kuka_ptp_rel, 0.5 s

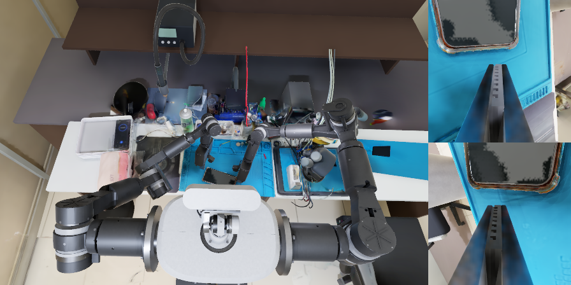R joints -6 86 -32 -75 122 58 -15, 343 -120 54, -38 17 -91, 86 -29 -42, 0. L joints -123 -109 144 -72 -38 121 40, 403 70 68, -41 8 -91, -86 29 41, 0. Camera -108 23 1270, 48 -1 -88, 2 -100 2

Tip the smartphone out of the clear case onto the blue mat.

L: PTP_REL {A1 -0.23, A2 0.92, A3 1.89, A4 1.16, A5 -1.40, A6 -2.06, A7 0.05}
